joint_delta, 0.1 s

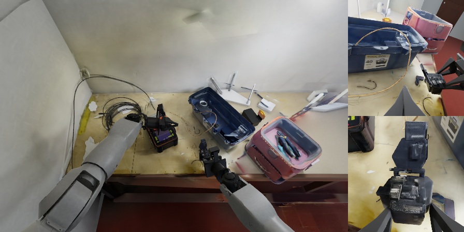R joints 9 -23 29 94 -24 -23 -12, 495 -103 86, 74 25 -62, 30 -95 -3, 44. L joints 31 22 -41 -48 33 -3 72, 634 57 189, 4 -98 -20, -95 -10 30, 0. Torso joints -122. Base. Head 0 54. Camera 162 60 913, 59 1 -81, 0 -100 -1

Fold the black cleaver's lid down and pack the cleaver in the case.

R484463498526492466534456 L526467491552506486542500 B500500499
